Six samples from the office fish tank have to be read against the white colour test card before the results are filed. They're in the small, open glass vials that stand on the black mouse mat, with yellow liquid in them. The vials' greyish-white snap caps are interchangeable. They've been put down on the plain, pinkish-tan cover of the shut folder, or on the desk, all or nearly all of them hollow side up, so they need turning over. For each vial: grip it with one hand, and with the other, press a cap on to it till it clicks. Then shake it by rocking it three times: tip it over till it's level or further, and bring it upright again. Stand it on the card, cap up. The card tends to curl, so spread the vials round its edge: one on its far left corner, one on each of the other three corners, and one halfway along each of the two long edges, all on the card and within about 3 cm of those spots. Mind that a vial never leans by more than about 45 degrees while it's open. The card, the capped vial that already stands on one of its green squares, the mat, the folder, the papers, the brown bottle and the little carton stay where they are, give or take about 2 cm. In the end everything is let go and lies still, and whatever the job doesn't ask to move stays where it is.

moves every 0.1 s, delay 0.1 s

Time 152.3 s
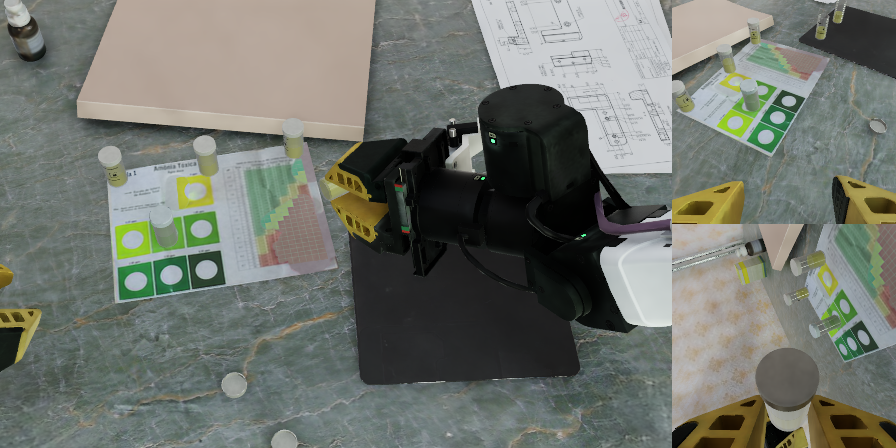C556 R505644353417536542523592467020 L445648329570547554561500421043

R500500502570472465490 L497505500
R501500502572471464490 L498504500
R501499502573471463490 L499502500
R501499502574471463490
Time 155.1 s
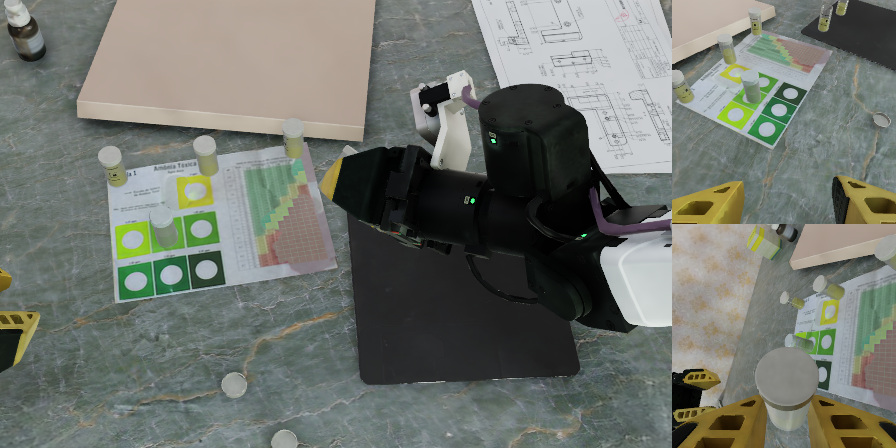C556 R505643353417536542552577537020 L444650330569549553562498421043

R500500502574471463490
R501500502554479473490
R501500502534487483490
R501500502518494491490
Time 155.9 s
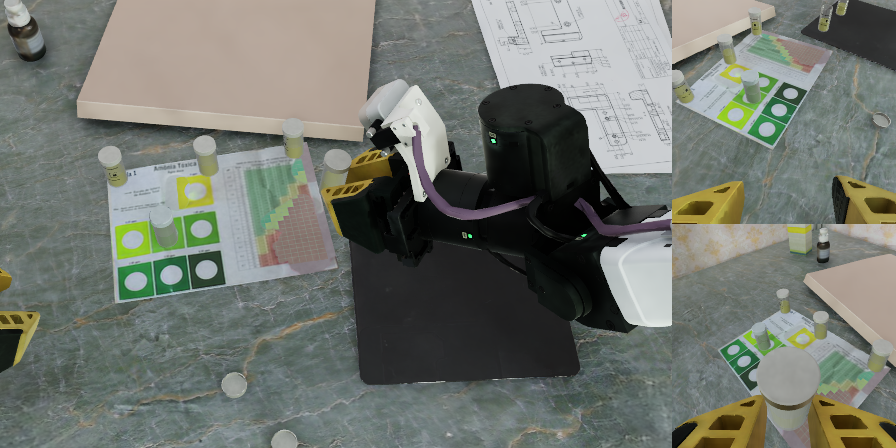C556 R505643353417536542549511587020 L444650330569549553562498421043

R500500502
R500500502
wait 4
R494501500500501499490
R487503499
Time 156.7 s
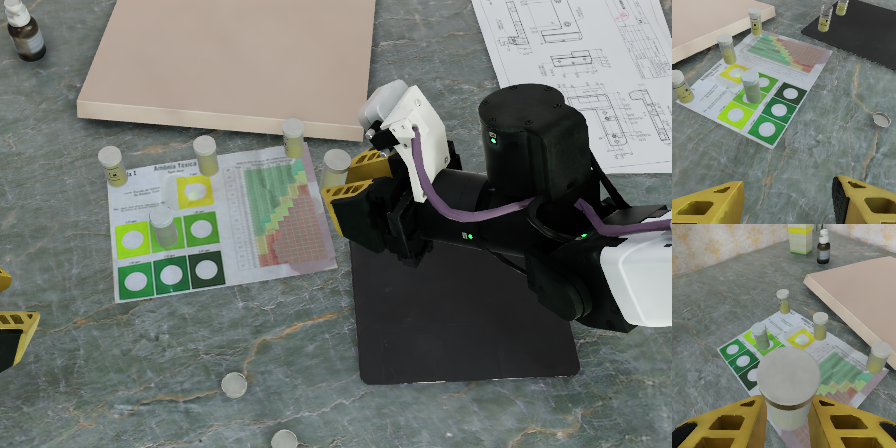C556 R505643353417536542548509587020 L444650330569549553562498421043

R474506496500500497490
R462509495500500497490
R465506498
R464504501500502498490
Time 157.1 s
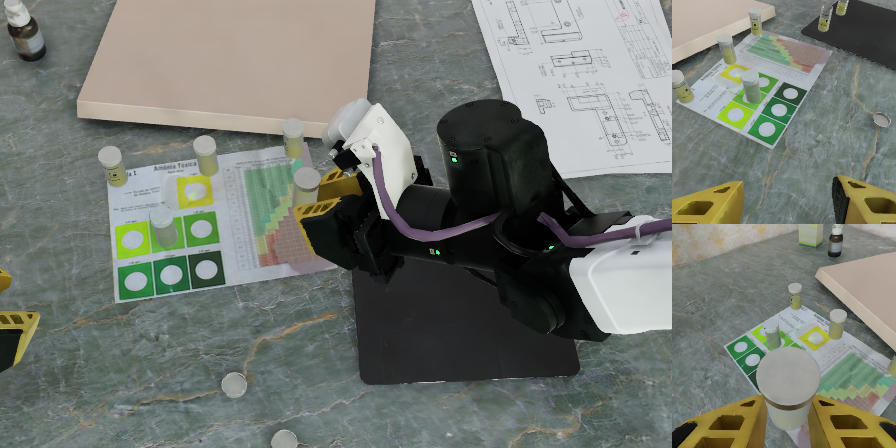C556 R499646350417539541547508588020 L444650330569549553562498421043

R462502503501503499490
R458502502501503499490
R456506499500503498490
R457507499500504498490
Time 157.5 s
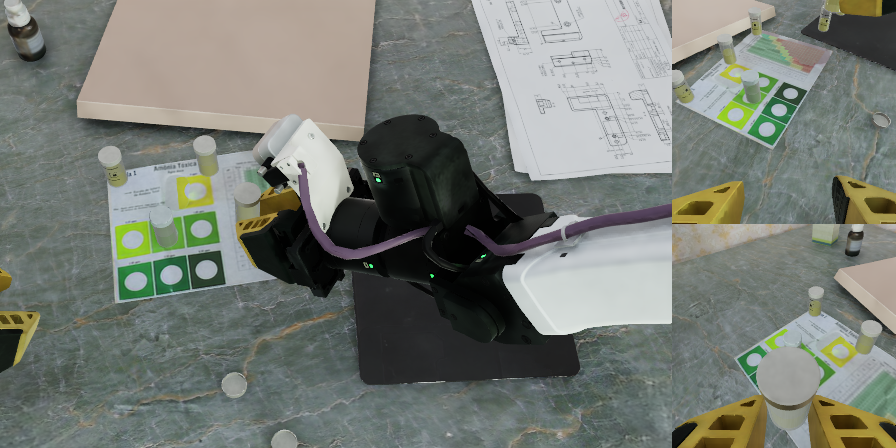C556 R485649348418541540546505588020 L444650330569549553562498421043

R458507500500504498490
R459511499499504497490
R459515499499503497490
R461518499498503496490
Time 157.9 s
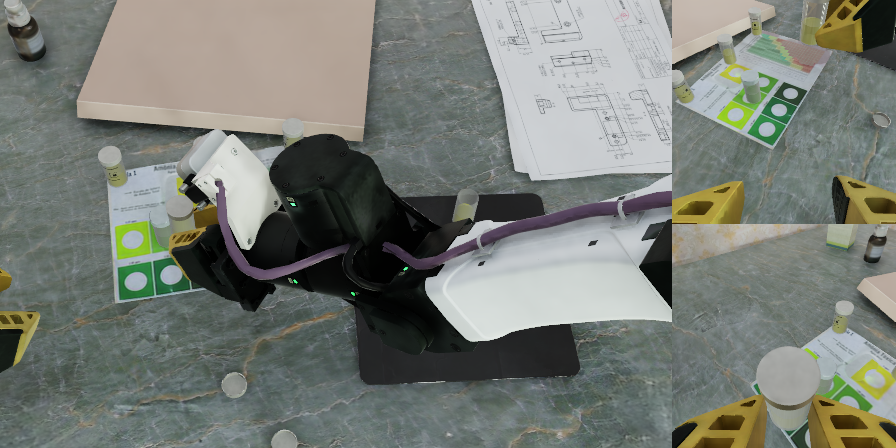C556 R471650346419541542547503588020 L444650330569549553562498421043

R467529500498503495490
R471536501498503494490
R477538502498503494490
R484536503498503496490
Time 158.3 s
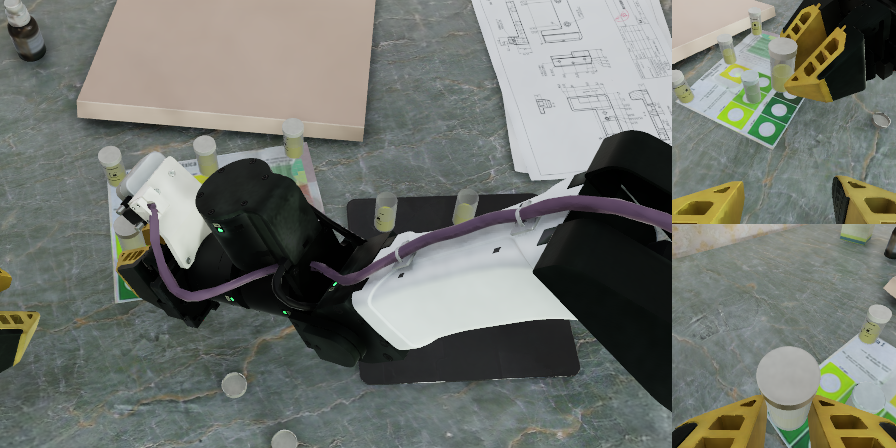C556 R461658346421544542547501588020 L444650330569549553562498421043

R488528503499502498490
R490522504
R489516504
R489512504
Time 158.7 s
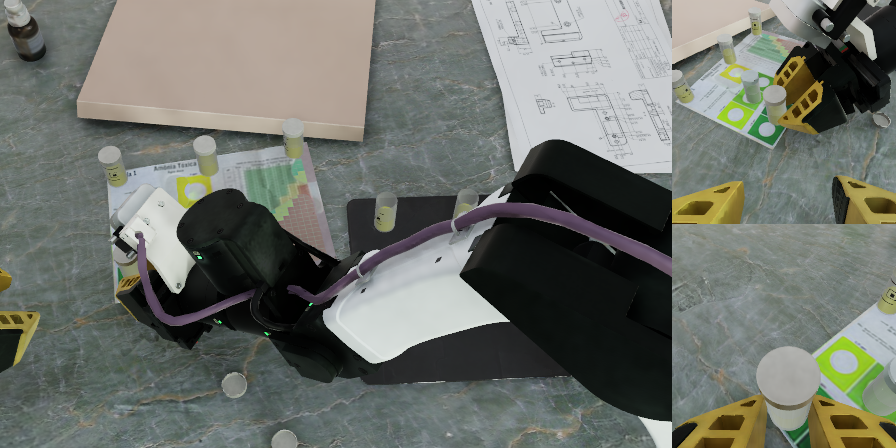C556 R460668346424549542548500587020 L444650330569549553562498421043

R489508504501501503490
R490507503
R491507503
R491509502
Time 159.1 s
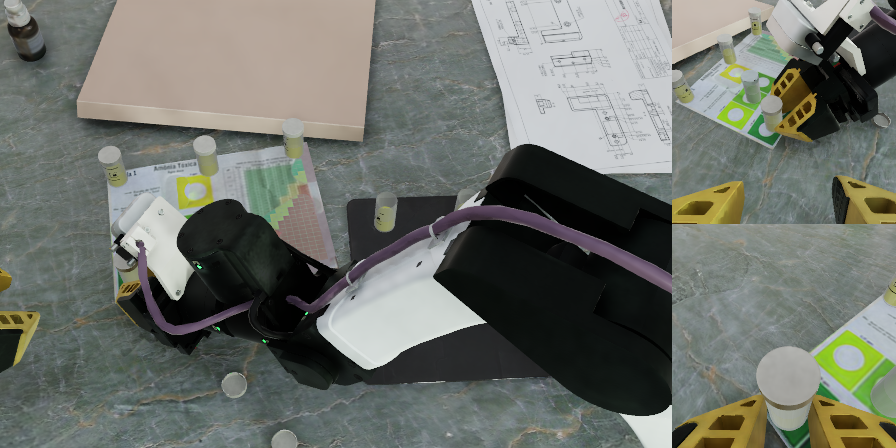C556 R459671346424548543549500587020 L444650330569549553562498421043

R492510502
R492510501
R492506501
R492503501
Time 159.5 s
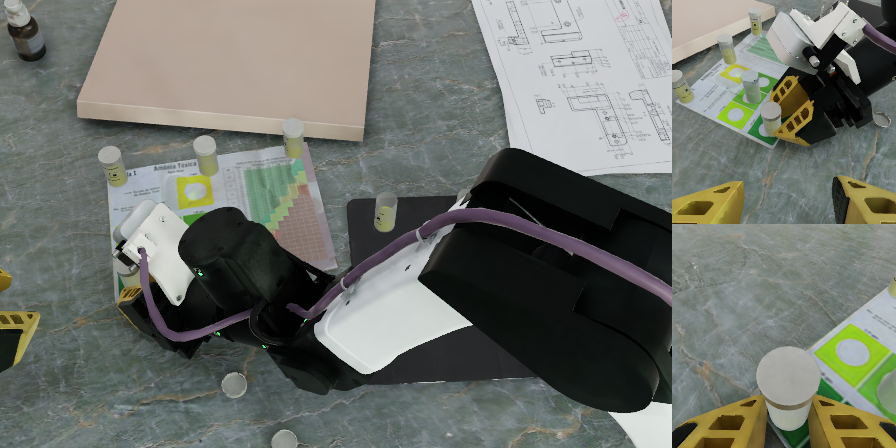C556 R459674346423548543549500587020 L444650330569549553562498421043

R492502501
R492502501
R493503501
R495503500
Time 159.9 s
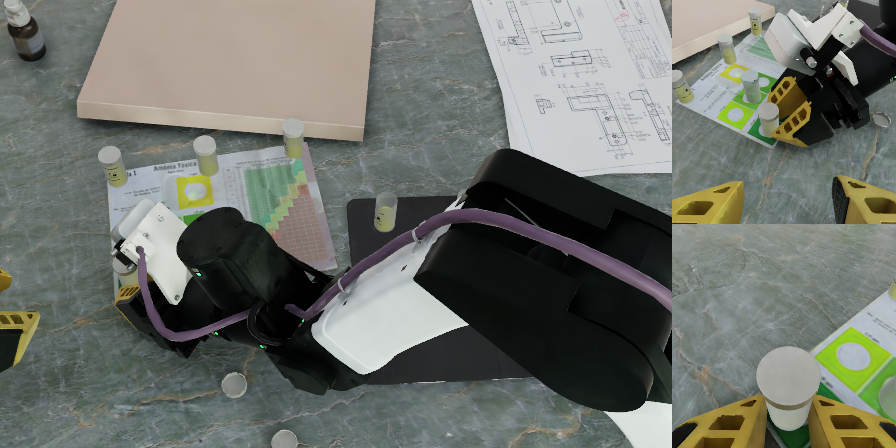C556 R458674347423547543549500587020 L444650330569549553562498421043

R497503499
hold
hold
hold
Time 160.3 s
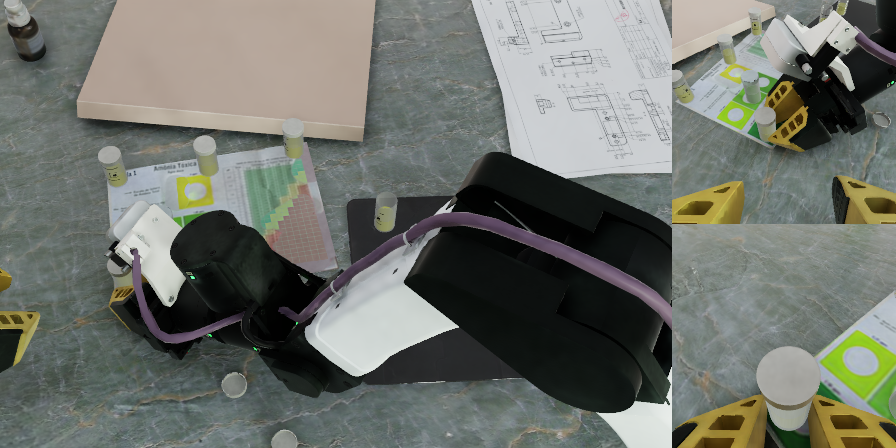C556 R457674347423547543549500587020 L444650330569549553562498421043

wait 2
R501501500500500499514
R501501500500500499508
R501501500500500499506
hold
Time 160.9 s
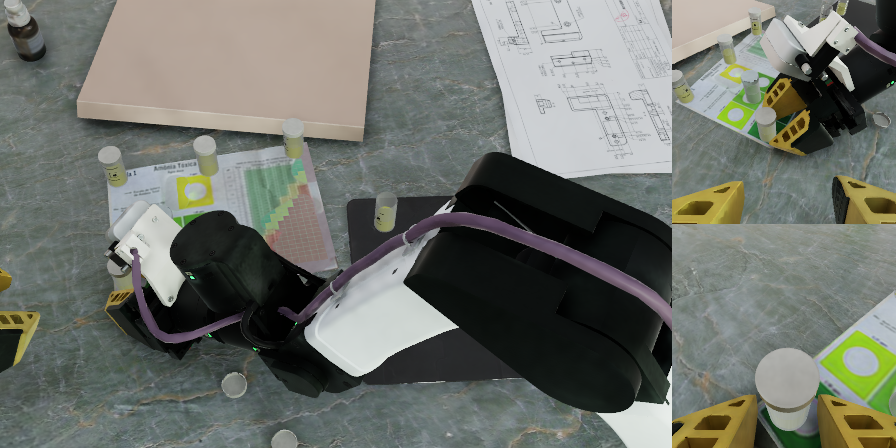C556 R456674347423547544549500587029 L444650330569549553562498421043

hold
hold
hold
R501499500499500500514
R501497500499500500514
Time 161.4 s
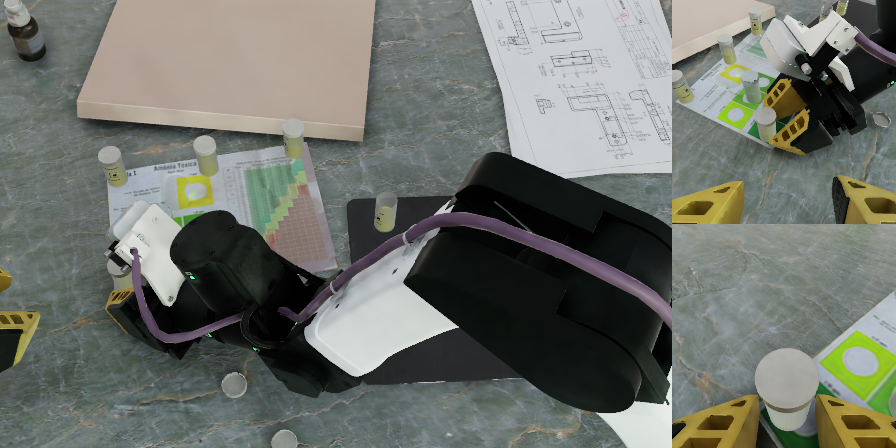C556 R456674347423547544549500587031 L444650330569549553562498421043

R501491500499500499508
R501484499
R504470498499500500506
R507455496500501500506
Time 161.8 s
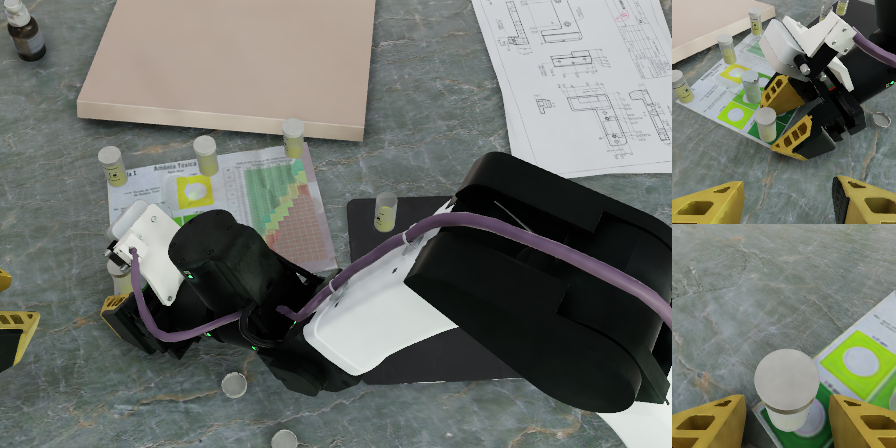C556 R456674347423548543549500587043 L444650330569549553562498421043

R507452496
R513449494500503501500
R520456492499504499500
R525464490498505497500
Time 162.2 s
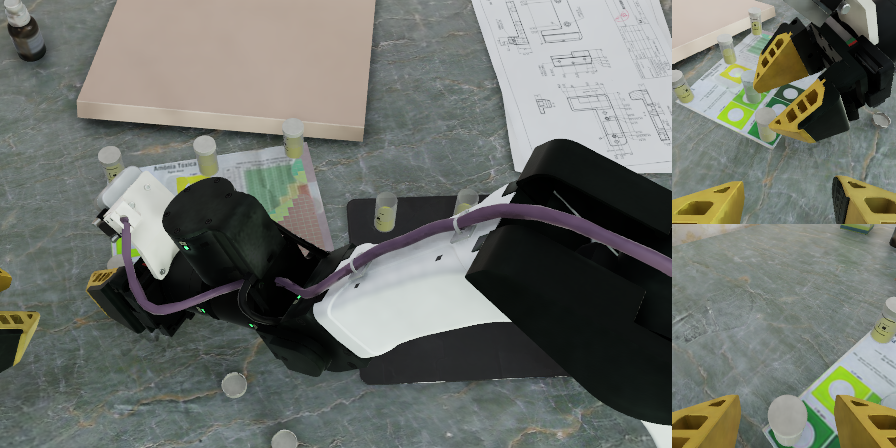C556 R457660347423544545551500586047 L444650330569549553562498421043

R537474492497506497500
R546484495497507496500
R547493496497506496500
R549498501497507496500 L503501499500502500500
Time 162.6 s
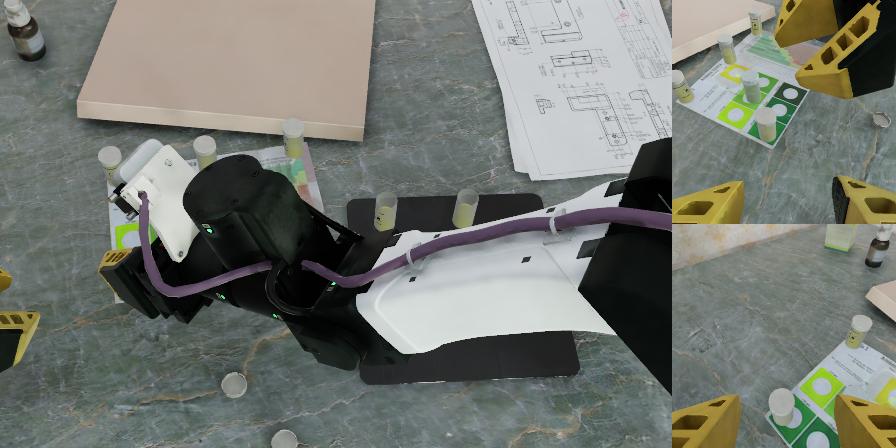C556 R464650344424544548554500584047 L444650330569549553562498421043

R553499507498508497500 L507501499500503500500
R556501509498508498500 L508501499501504500500
R556500509498508499500 L513503499501506500500
R554499508499507500500 L517504498501508500500
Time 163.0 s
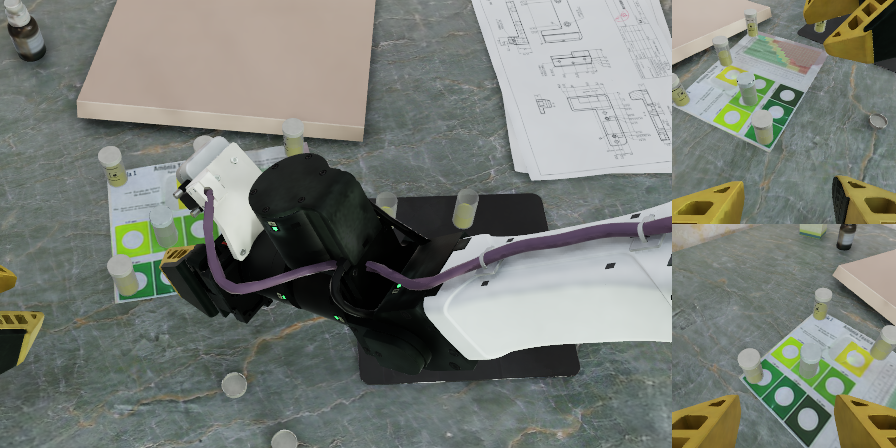C556 R477650346429546553559500580047 L445650330570549551560499420043

R550497507500506501500 L519505497501509500500
R549496506500506501500 L518506498501508500500
R548495506501505502500 L518507498501508500500
R546494505501504503500 L517507499501508500500
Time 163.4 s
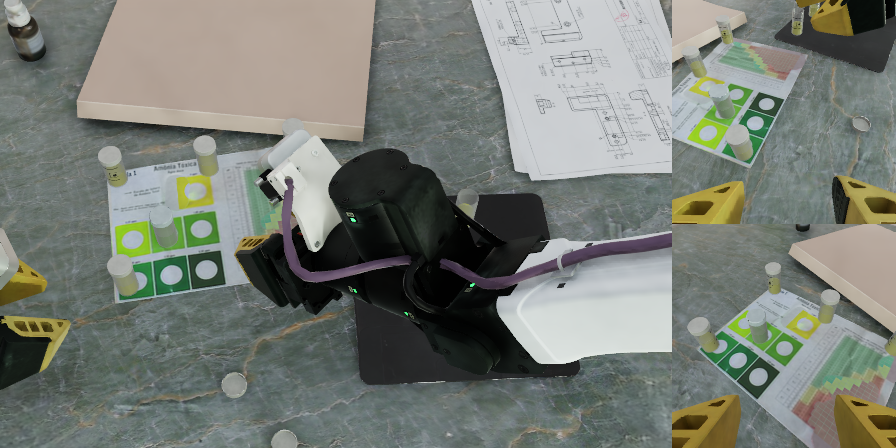C556 R493651349435549559567499574047 L451651329575549544551499414043

R546495504502503503500 L517508499501508500500
R546495503502503502500 L517509499501508500500
R543495502502502502500 L517509498501507500500
R543497502503502502500 L517510499501507500500
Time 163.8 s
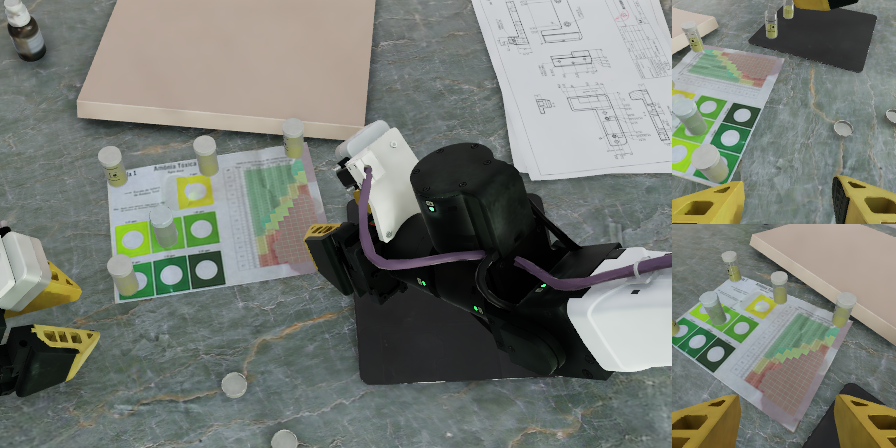C556 R508652352440549563573500569047 L457653327580548537542498409043

R544501501502502502500 L517511499502507500500
R543504500502501501500 L516512499502507500500
R542504500502501502500 L516512499503507500500
R540504500503501502500 L517513499503508500500
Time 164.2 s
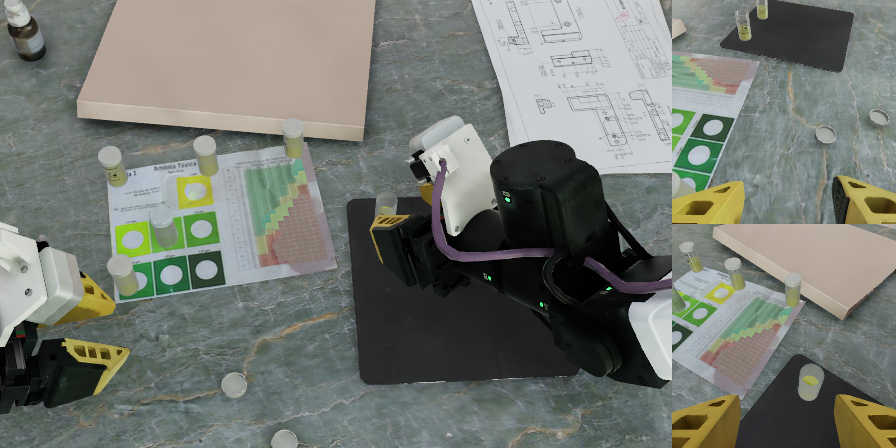C556 R522653355445549567577500563047 L463656325584547529534497406043

R537505499503500502500 L517513499503508500500
R532505498503500502500 L515512499503507500500
R525502497504499502500 L513511499504506501500
R520500496504498502500 L511510499504505501500
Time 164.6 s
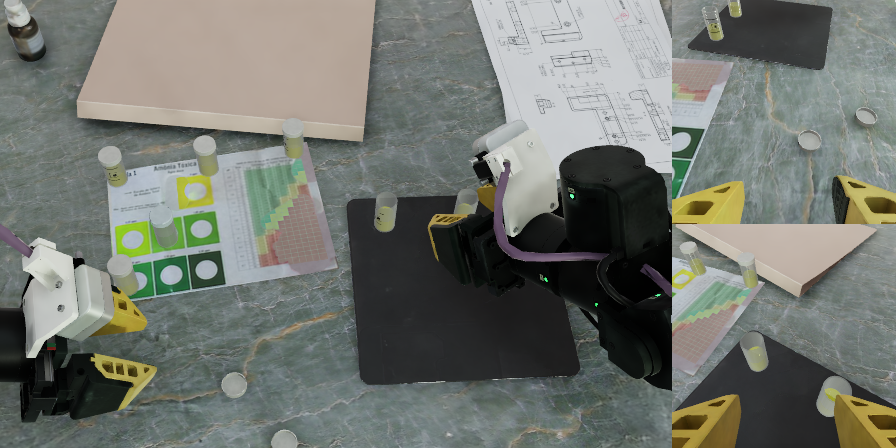C556 R535657357449550570581501558047 L469660324586546521525497403043

R516499496504498502500 L509509500504504501500
R514498495504498502500 L507508500504503501500
R510498494504498502500 L505506501503502501500
R509499494503498502500 L505506500503502501500
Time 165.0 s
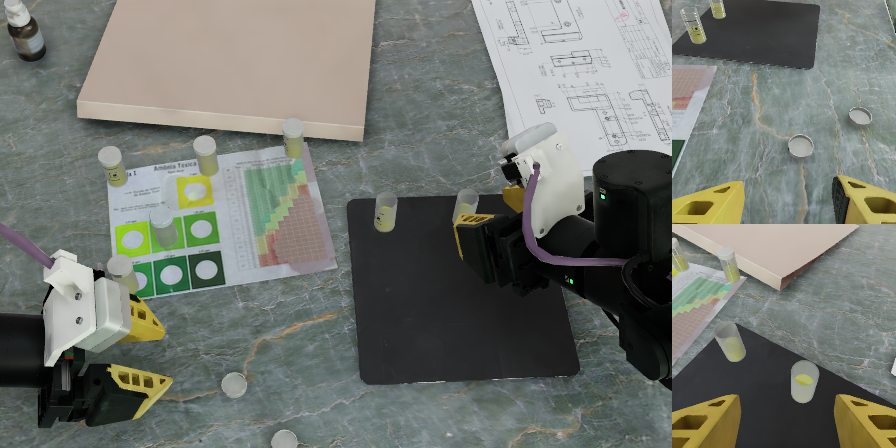C556 R540658358450549572582501557047 L472663323588545517520498402043

R509499494503499502500 L505507500
R510500494503499501500 L505508498502502501500
R510502494502499501500 L505508498
R509501494502499501500 L504507500502502501500
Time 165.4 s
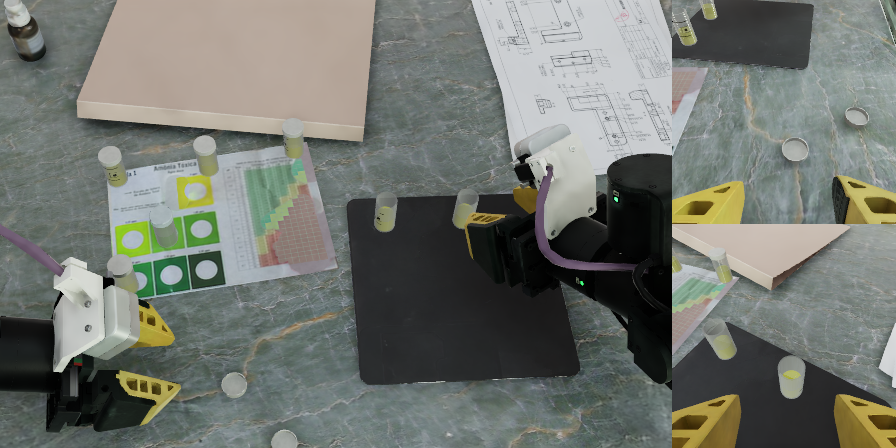C556 R543658359451547573583501555047 L473664322588544515518498402043

R506501493 L502506500
R503501492 L501504501
R502502492 L501502501503500501500
R502501492 L501502501
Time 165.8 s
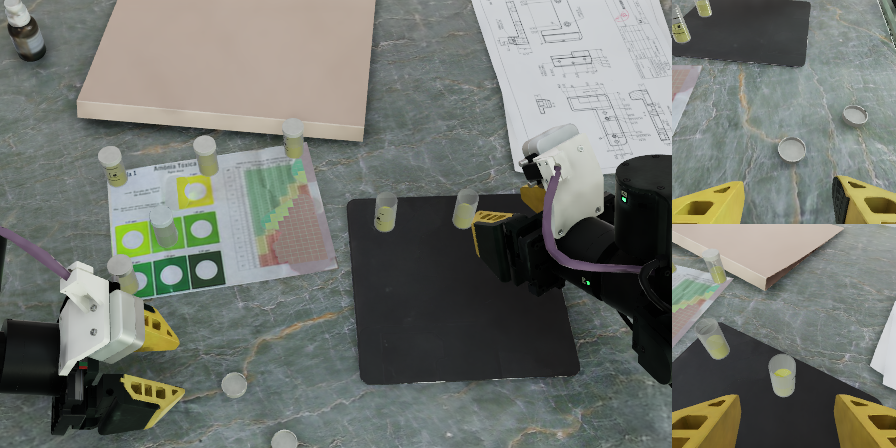C556 R544658359452547574584501554047 L474665322589544514517498401043

R502501492 L500502501
R502501493 L500502501
R501497497 L500502501
R500495499 L499502500
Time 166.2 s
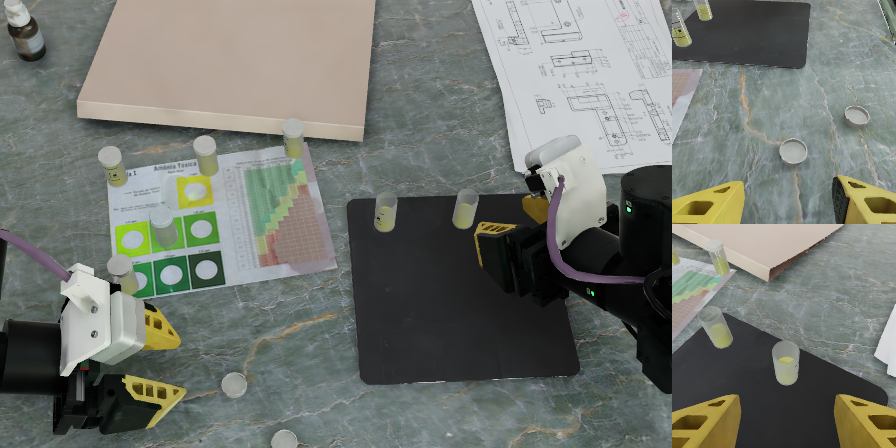C556 R544660357451547573583501555047 L474665322589544514516500401043

R500496500 L499502500
L499502501
hold
R501502500
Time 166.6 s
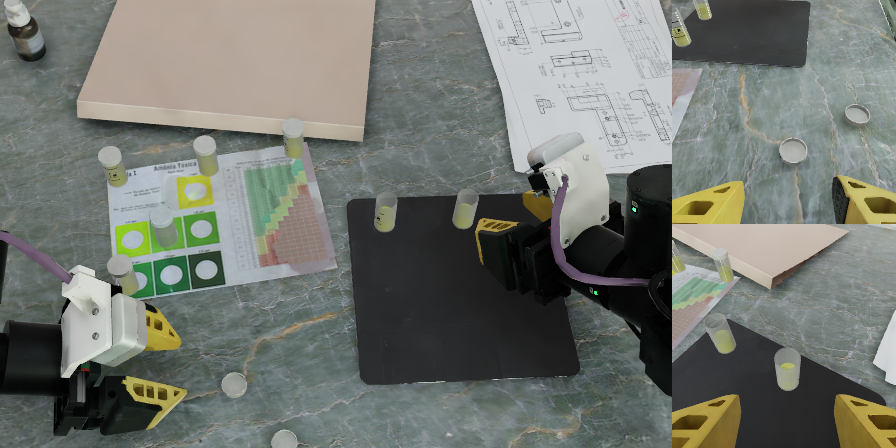C556 R544658357449545574583500556047 L474665322588544515516501401043

hold
hold
hold
R497501506502501500500 L504500503501500500500
R494501512504501501500 L509501506502501500500
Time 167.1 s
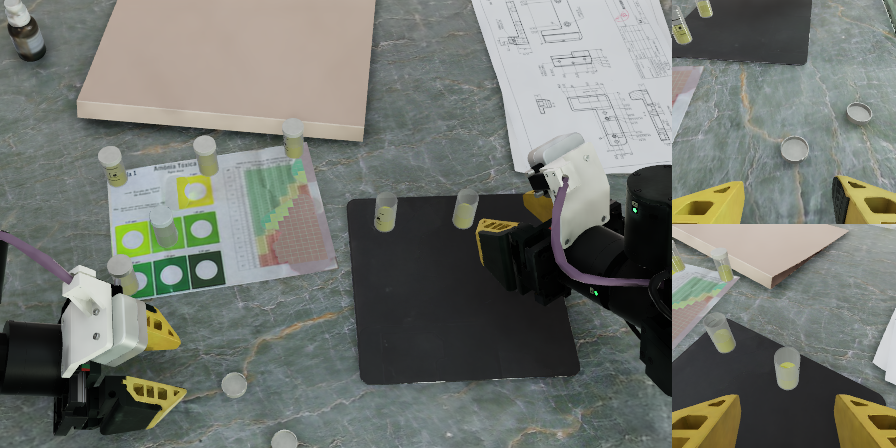C556 R544658357450545574583500556047 L474666322588545515516501401043

R492507515504500501500 L513503506502502500500
R491510516 L513504505501502500500
R490508517503500501500 L513504505501502500500
R488504519504500501500 L513504505501502499500
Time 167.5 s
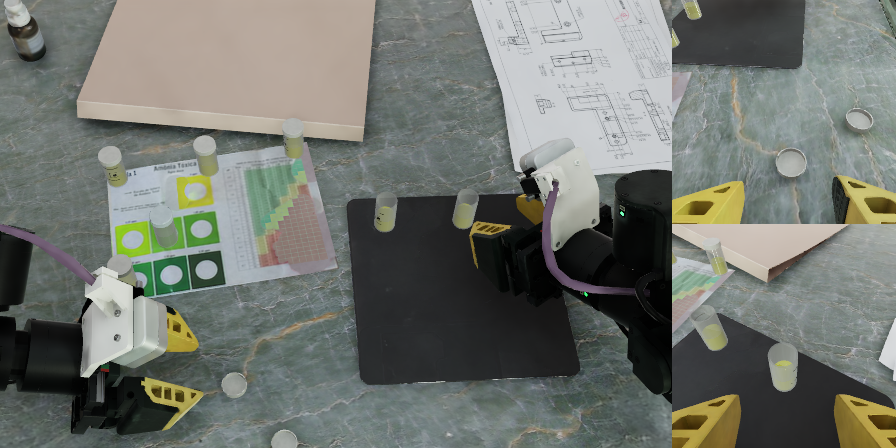C556 R544663359450545574583500556047 L478667322588545512513501401043

R486503521505500501500 L513504505501502499500
R485502522505500501500 L513504505502502499500
R486504520504500501500 L512503504502503500500
R488505517502500500500 L511503503501503500500
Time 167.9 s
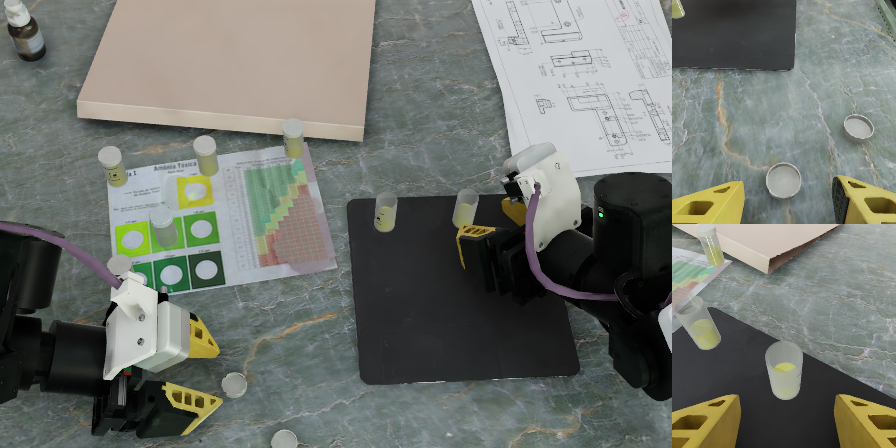C556 R541668362449546573582501558047 L482670321589545508509499400043

R489505515 L509503503500502500500
R491502513 L507500505
R492503510 L505501508
R494504509 L503502508
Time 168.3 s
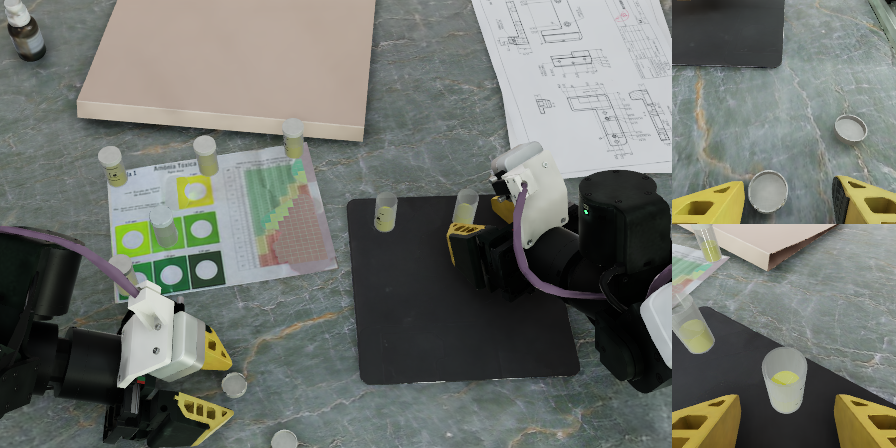C556 R540671364448546572581500558047 L484672320589546504506497400043

R494506509 L502505508
R494504508 L502503507
R494504508 L502503506
R494504508 L502504505
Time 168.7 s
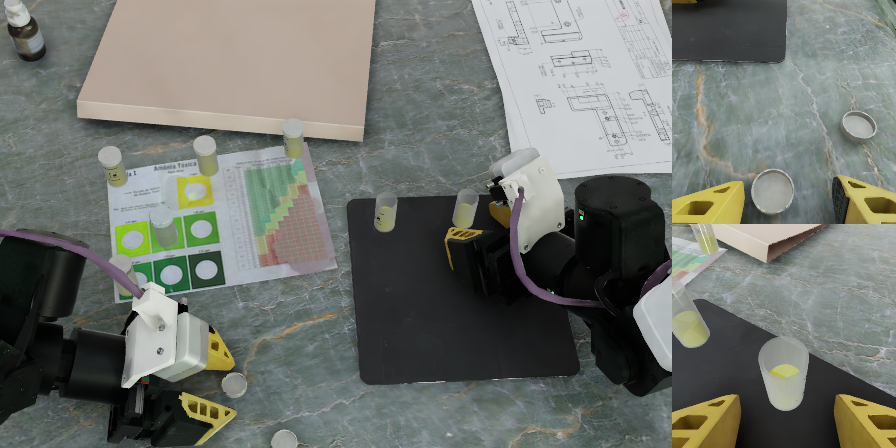C556 R540673364448546572581500558047 L485673320589546504506497400043

R495505507 L501504504
R495503507 L501503503
R495499507 L501501503
R495500507 L501500502
